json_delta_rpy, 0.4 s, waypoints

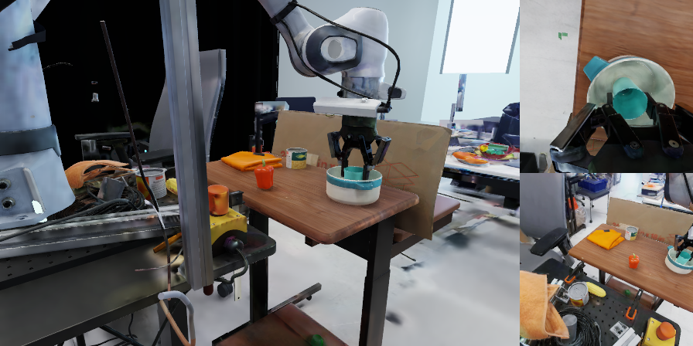R 618 -215 50, 0 0 -100, -23 97 0, 49. Camera 17 -674 268, 56 78 -28, 81 -58 0

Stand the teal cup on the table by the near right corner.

{"arm": {"position": {"x": -33.7, "y": -12.7, "z": 90.0}, "rotation": {"roll": 0.1, "pitch": 0.1, "yaw": 0.1}, "grip": 0.10}}
